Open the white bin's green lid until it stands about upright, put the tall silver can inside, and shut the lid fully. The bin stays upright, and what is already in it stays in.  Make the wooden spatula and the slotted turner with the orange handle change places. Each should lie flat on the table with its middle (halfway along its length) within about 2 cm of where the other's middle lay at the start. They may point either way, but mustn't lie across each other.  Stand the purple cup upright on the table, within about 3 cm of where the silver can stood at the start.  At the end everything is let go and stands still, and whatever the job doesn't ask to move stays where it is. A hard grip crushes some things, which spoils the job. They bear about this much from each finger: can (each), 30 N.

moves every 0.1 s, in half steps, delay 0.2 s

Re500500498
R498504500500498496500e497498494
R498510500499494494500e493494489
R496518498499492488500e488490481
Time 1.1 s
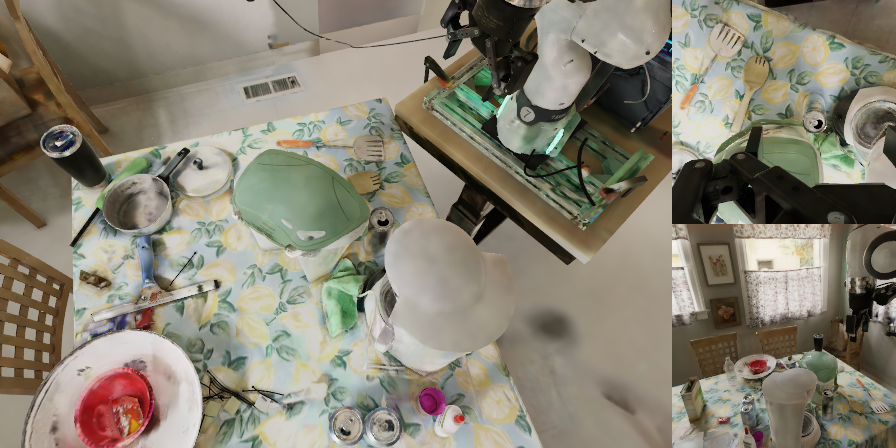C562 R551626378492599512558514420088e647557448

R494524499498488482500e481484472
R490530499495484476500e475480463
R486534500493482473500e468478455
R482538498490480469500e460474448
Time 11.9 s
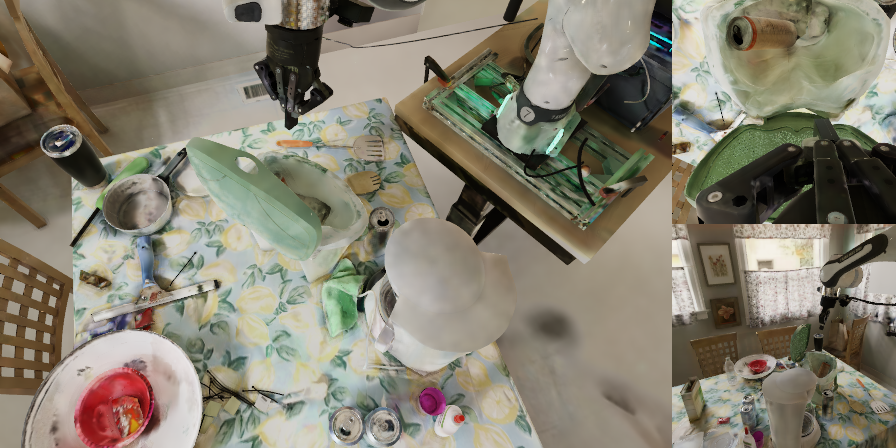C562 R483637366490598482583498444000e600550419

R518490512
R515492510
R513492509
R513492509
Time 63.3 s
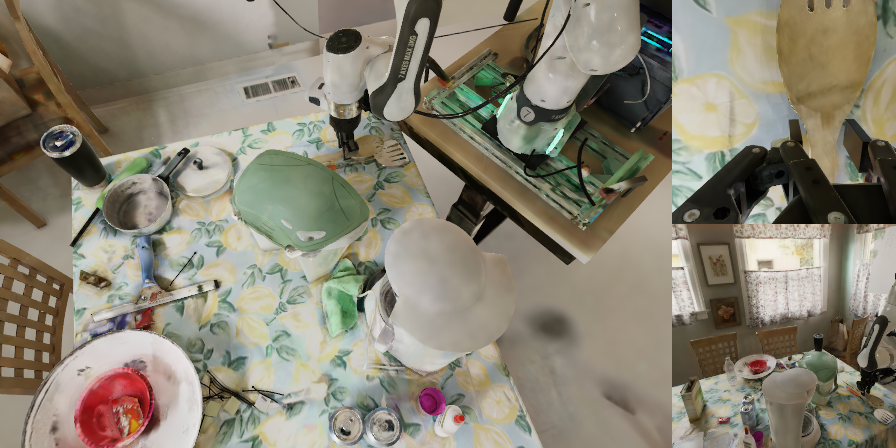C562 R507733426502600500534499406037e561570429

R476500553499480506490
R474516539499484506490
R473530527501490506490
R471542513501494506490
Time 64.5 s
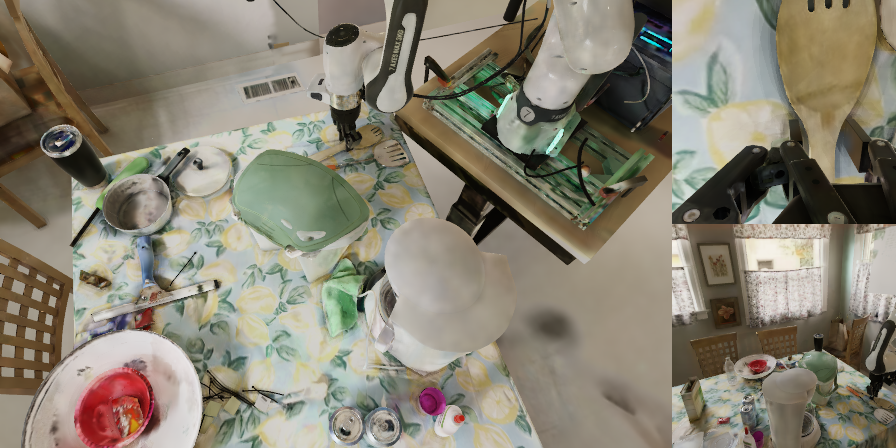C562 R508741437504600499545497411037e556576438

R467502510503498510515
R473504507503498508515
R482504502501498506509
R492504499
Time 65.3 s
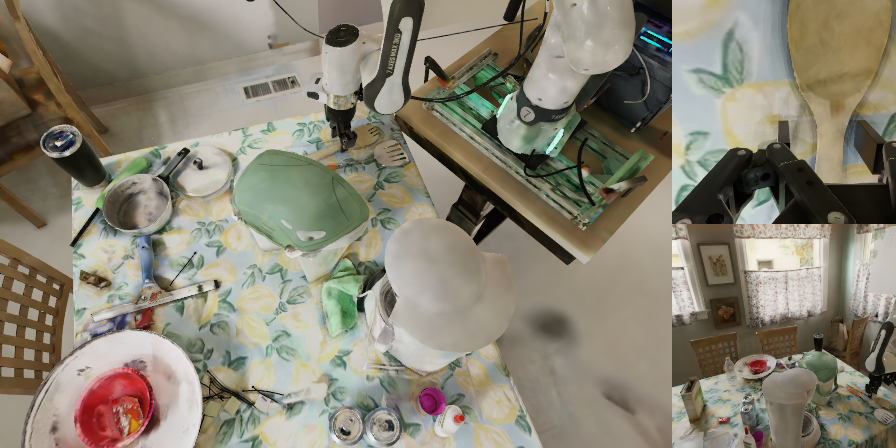C562 R504741438500600500546500411052e555577437

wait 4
R502468500
R504440498
R524428481500508498489
R550424464500516496489
R567430454500520496492
R574446449499522494488
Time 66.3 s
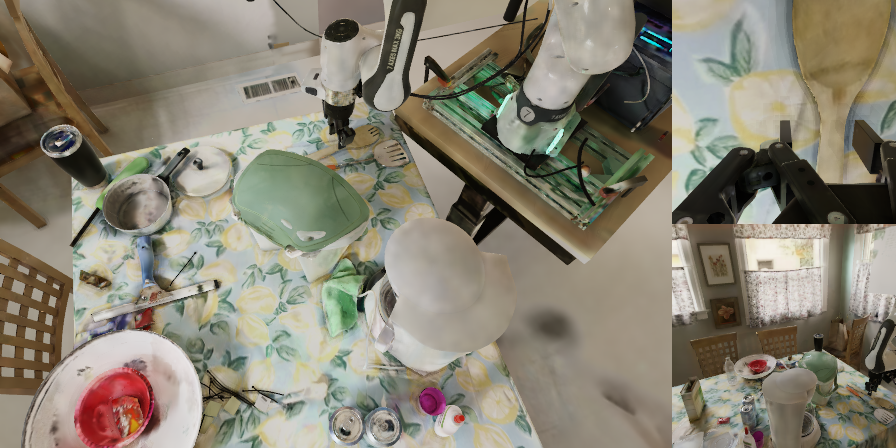C562 R502737438498600500545501411045e557575436

R571462453500522496488
R562472462500520496487
R551480472500518498500
R540482479500516500500
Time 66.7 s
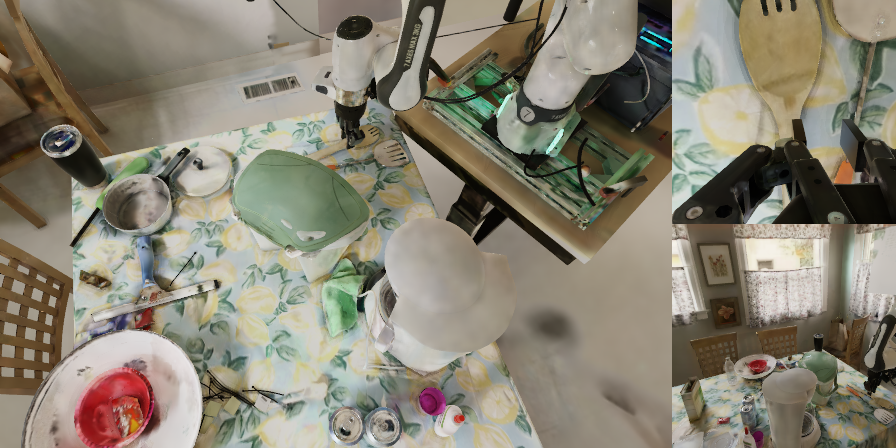C562 R510732431499600500538500408031e563569432

R532484484500514500500
R529484487500514500500
R527484487500514500500
R525484487500512500500
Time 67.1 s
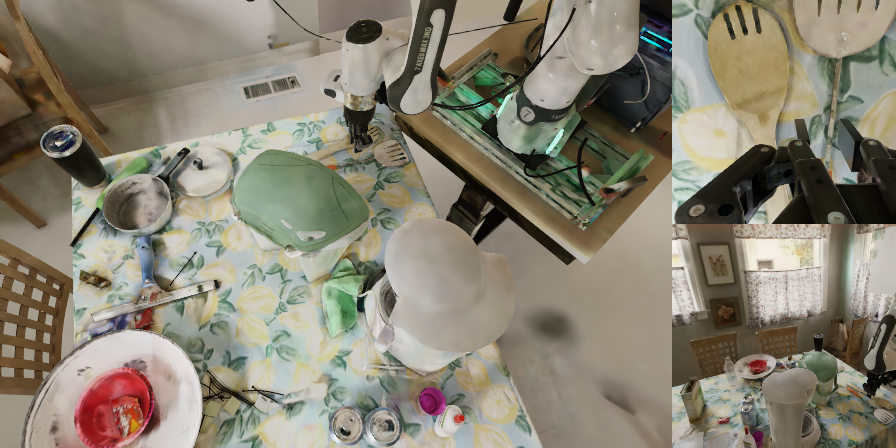C562 R515731427500600499534499406029e565567430

R525484487502512500500
R519484492502510500500
R515486494500508502500
R512486497500508502500
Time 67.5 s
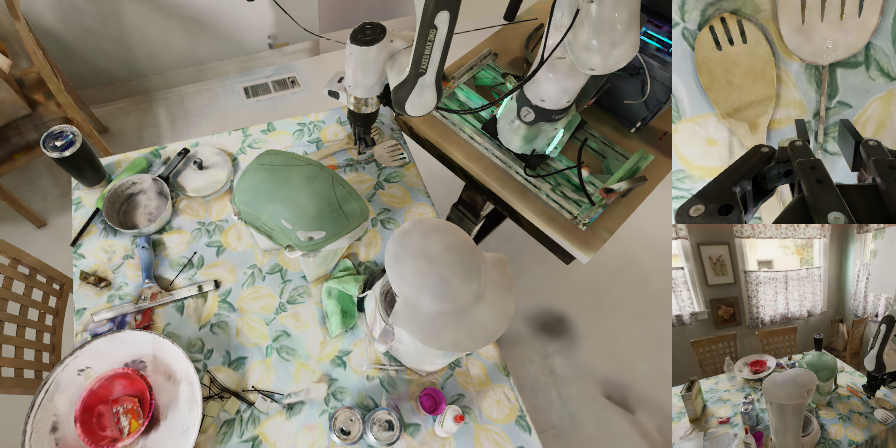C562 R517731426501600499531499405029e565566429

R512486501500508502500
R512486501500508500500
R510486501500506500500
R508488499
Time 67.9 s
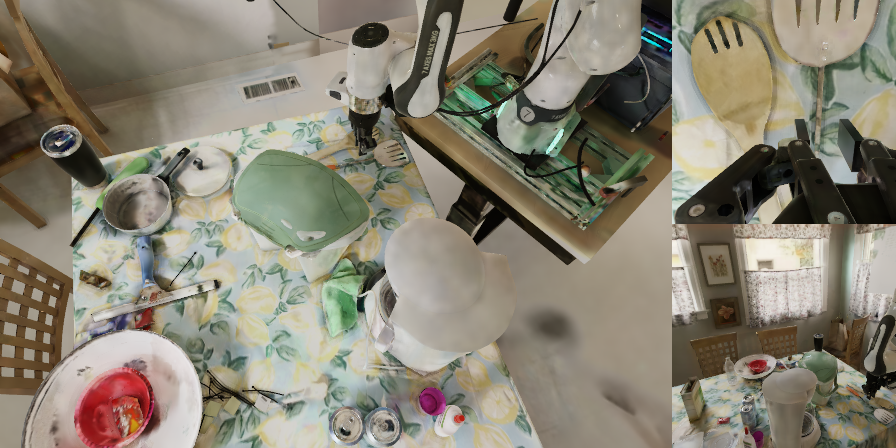C562 R517731425500600500530500405029e566566428

R506490499
R506494497
R504498498
hold
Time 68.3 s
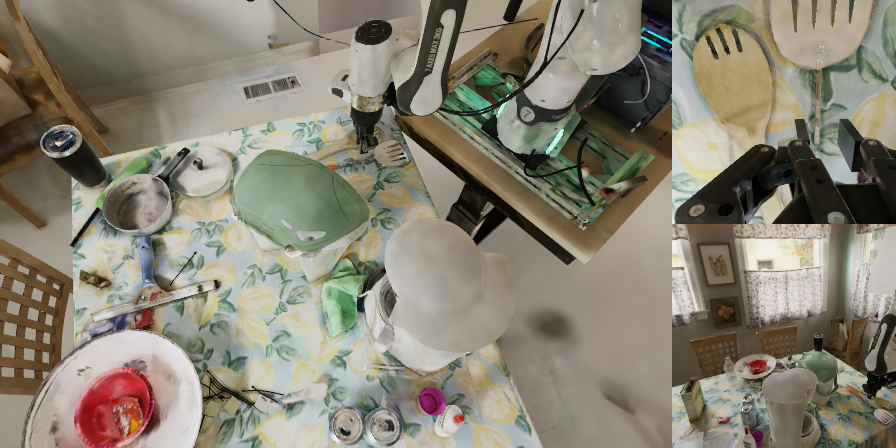C562 R518729425499600500528500404029e567565428

hold
hold
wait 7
R496502500
R496502500
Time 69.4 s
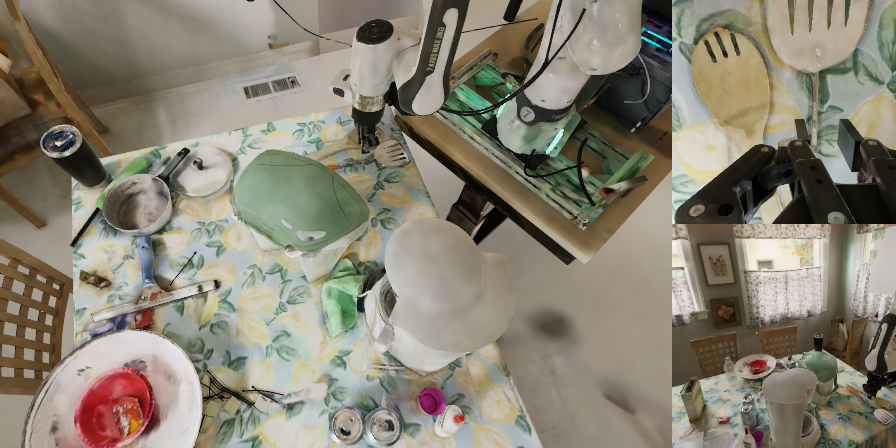C562 R519729425500600500528500404029e568564428

R510518503
R521532506
R523534505
R519542506
R513542507
R509540507
R503532506
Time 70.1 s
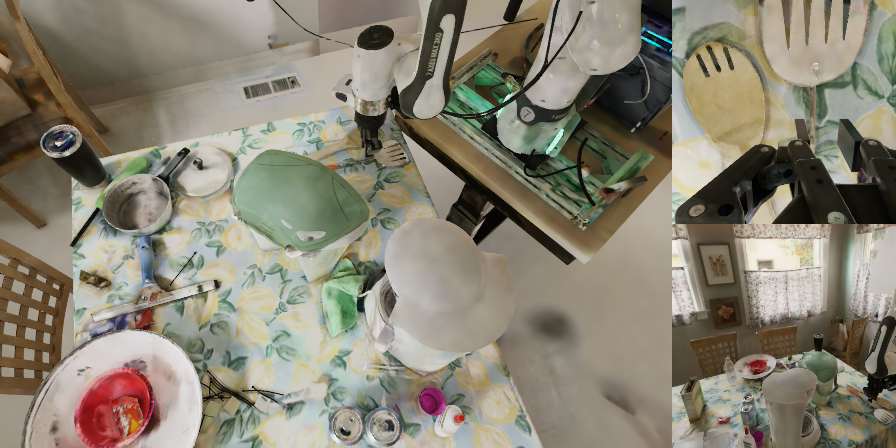C562 R522733425502600499528499404029e565567428

R499528506
R495526507
R493526507
R493524507
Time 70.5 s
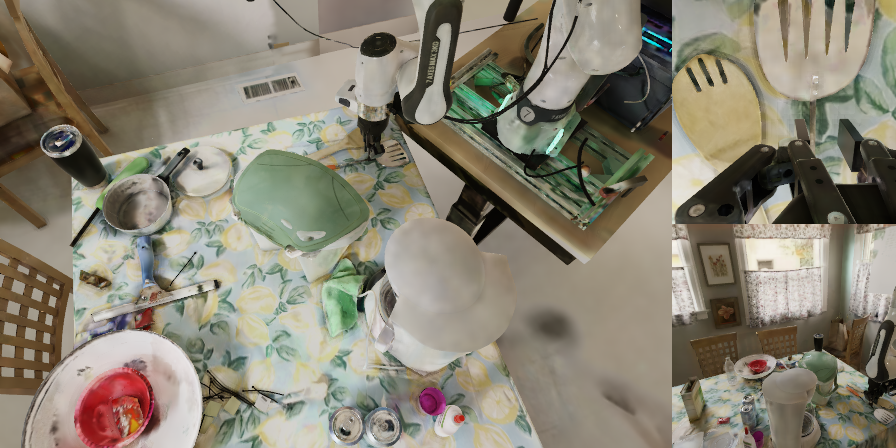C562 R523737425502600499528498404029e562569428

R493524507
R491524507
R491520507
R493514507
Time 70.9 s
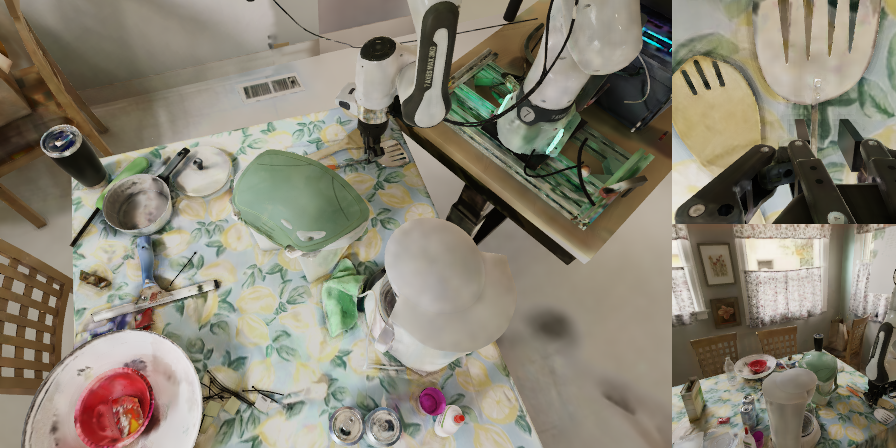C562 R524739425502600499528498404029e560571428

R493510507
R493508507
R493506507
R493506507
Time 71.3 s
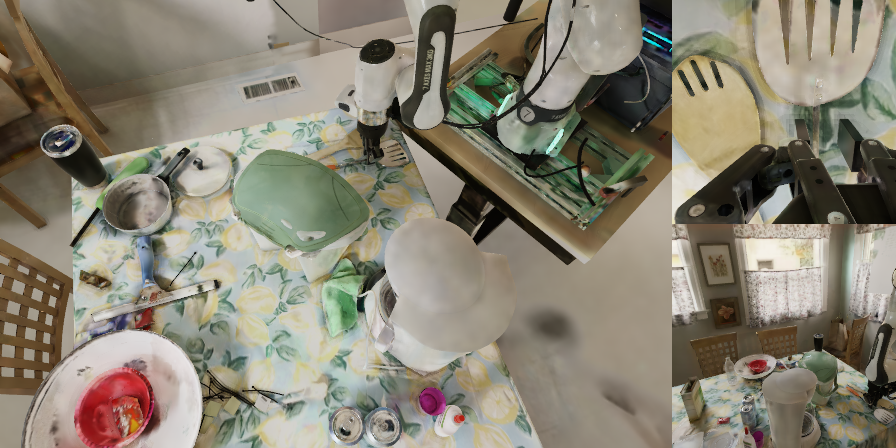C562 R523740425502600499528498404029e558573428

R497506504
R498506502
hold
hold
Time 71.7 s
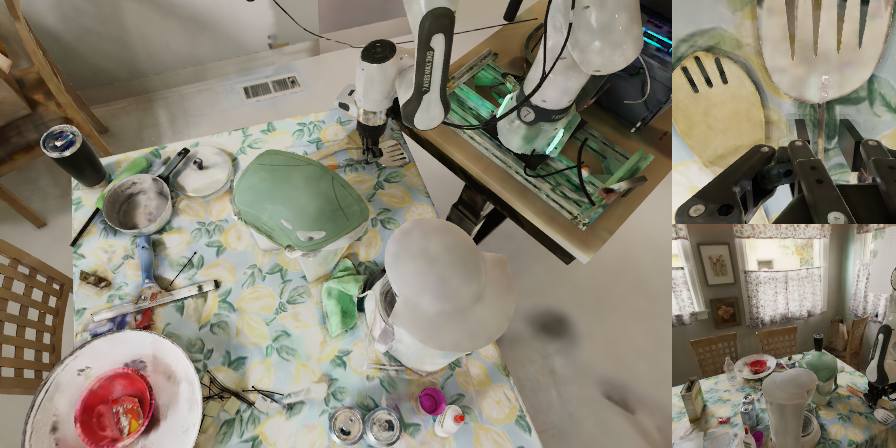C562 R522741426500600499528499404029e558573427

hold
hold
hold
hold
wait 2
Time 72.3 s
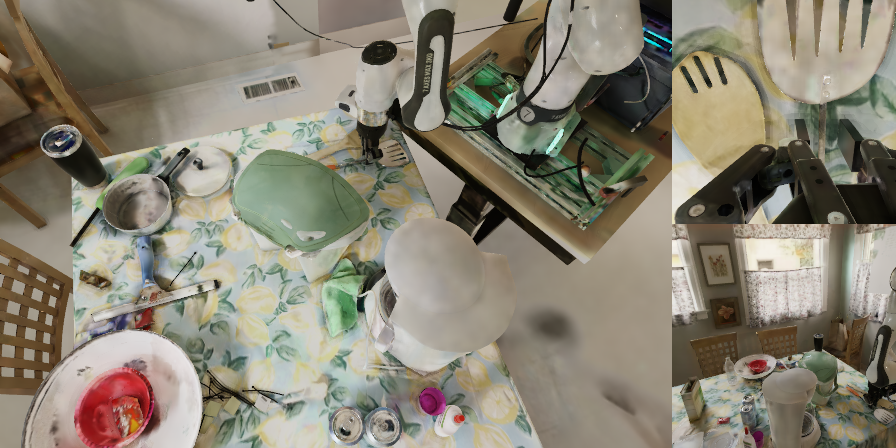C562 R522741426500600500528500404029e557574427

R502502500
R502504502
R502504502500500500471
R502504500500500500471
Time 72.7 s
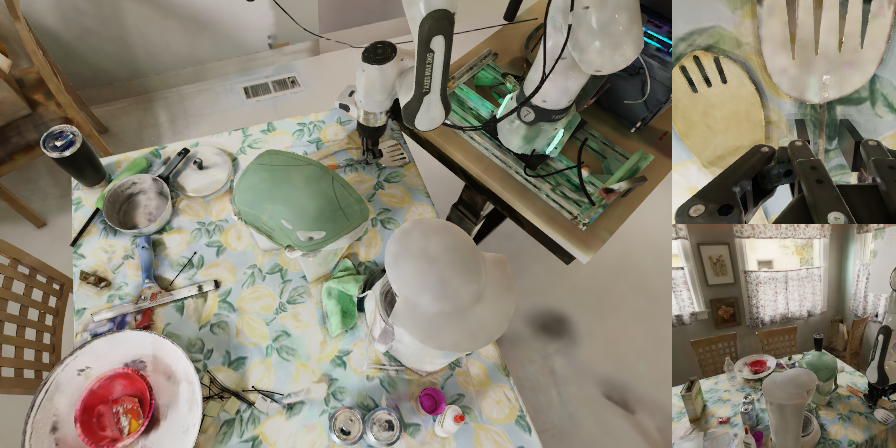C562 R522741425500600500528500404029e557574427

R500504500500500500474
R500504500500500500484
R500502500500500500494
R500502500500500500495
